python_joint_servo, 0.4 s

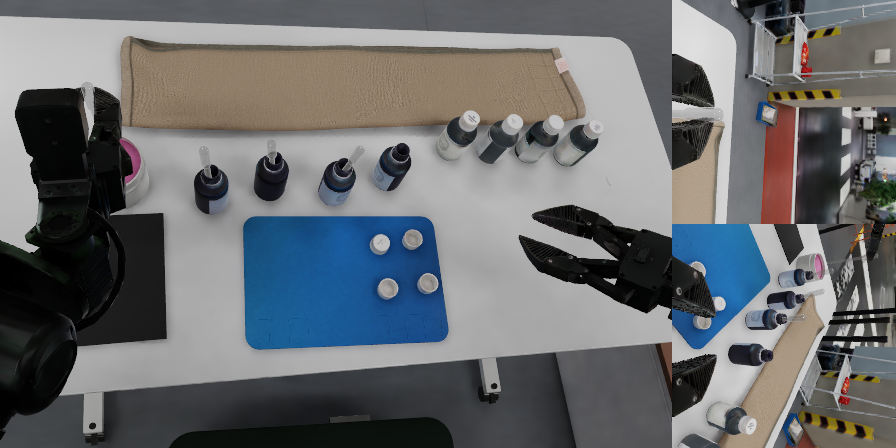R joints 17 -66 14 -116 -43 5 18, 405 -197 183, 57 68 -47, 77 -64 0, 36. L joints 3 52 -12 -115 59 18 33, 553 347 228, 92 8 -39, 9 -100 0, 9. Camera 147 209 855, 36 -20 -91, -8 -98 18
right.servo_j([0.304, -1.160, 0.239, -2.032, -0.756, 0.088, 0.306])
right.gripper.move(0.036)
left.servo_j([0.053, 0.909, -0.202, -2.012, 1.035, 0.320, 0.582])
left.gripper.move(0.009)

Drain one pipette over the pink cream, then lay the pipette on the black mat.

right.servo_j([0.287, -1.110, 0.283, -2.031, -0.712, 0.108, 0.269])
left.servo_j([0.219, 0.966, -0.128, -2.116, 1.062, 0.262, 0.620])
left.gripper.move(0.000)
